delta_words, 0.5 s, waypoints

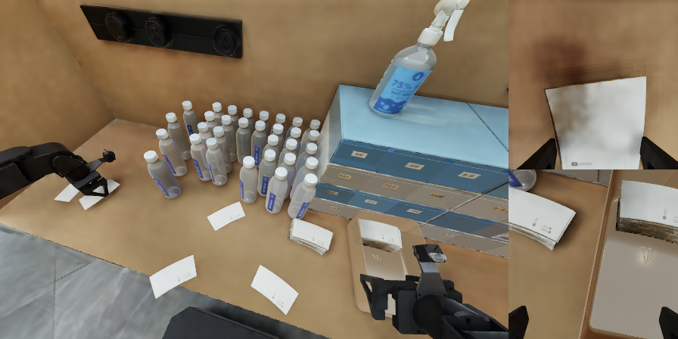R 286 425 50, 1 82 57, 100 0 -2, 94. L -520 541 332, 2 100 1, 82 -1 -57, 59. Base. Camera 571, 2 78 62, 100 -3 0

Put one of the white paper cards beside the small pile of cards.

R right 0 tipaway 0 open 1 L down 9 tipleft 1 close 6 B500500500
